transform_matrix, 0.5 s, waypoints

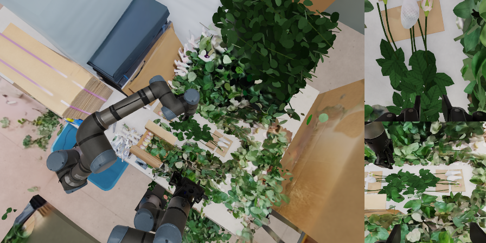R 377 -360 426, 49 0 -87, 0 -100 0, 87. L 647 -192 134, -13 -7 -99, 98 -16 -12, 31. Camera 485 -245 1186, 10 6 -99, 54 -84 0
right matrix: 0.871 0.004 0.492 0.377 0.003 -1.000 0.003 -0.360 0.492 -0.001 -0.871 0.426; gripper: 0.087
left matrix: 0.155 0.979 -0.131 0.647 0.984 -0.165 -0.072 -0.192 -0.092 -0.117 -0.989 0.134; gripper: 0.031

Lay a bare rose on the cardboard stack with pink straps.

left matrix: 0.146 0.983 -0.115 0.630 0.985 -0.155 -0.075 -0.196 -0.092 -0.103 -0.990 0.049
